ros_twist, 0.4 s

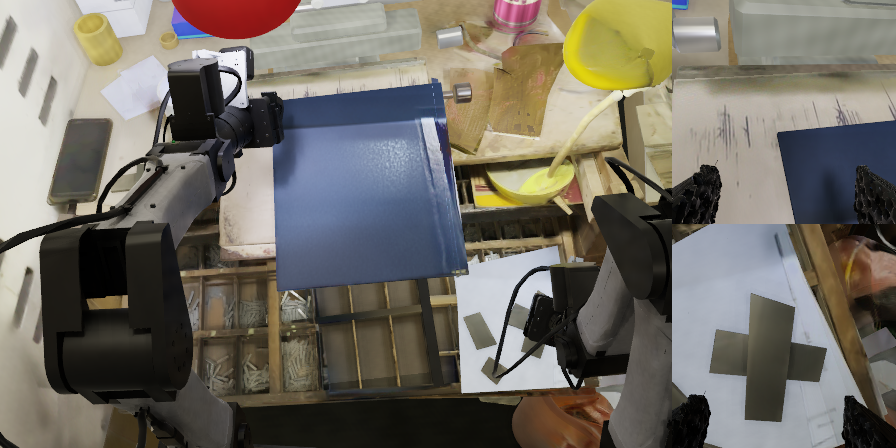R 274 -224 -113, 52 -10 -85, -26 -96 -5, 64. L 472 231 156, 83 -15 -54, -7 -98 18, 61. Camera -111 24 816, 51 11 -86, 7 -99 -8

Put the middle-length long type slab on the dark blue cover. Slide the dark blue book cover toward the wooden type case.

right_twist: {linear: {x: 0.006, y: 0.007, z: -0.084}, angular: {x: 0.01, y: -0.05, z: -0.07}}
right_gripper: {position: 0.063}
left_twist: {linear: {x: 0.044, y: -0.022, z: -0.015}, angular: {x: 0.05, y: 0.16, z: 0.15}}
left_gripper: {position: 0.060}
